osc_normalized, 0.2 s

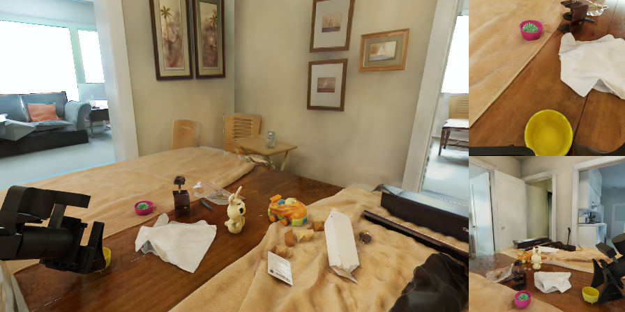R 213 139 30, 70 45 -55, 55 -84 1, 74. Camera 126 -466 437, 63 72 -29, 76 -65 0

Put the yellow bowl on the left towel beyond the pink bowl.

[0.034, 0.026, -0.078, 0.003, -0.010, 0.000, -1.00]
